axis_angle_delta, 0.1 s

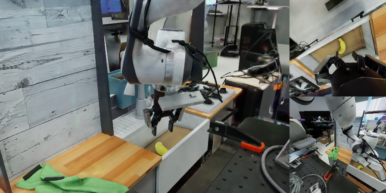R 608 -280 6, 9 -6 -99, 44 90 -1, 57. Camera 180 321 434, 60 -71 -38, -76 -64 0

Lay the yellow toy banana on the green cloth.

position: 0.0 -0.1 -0.7; rotation: 0.95 0.14 0.28 0.8
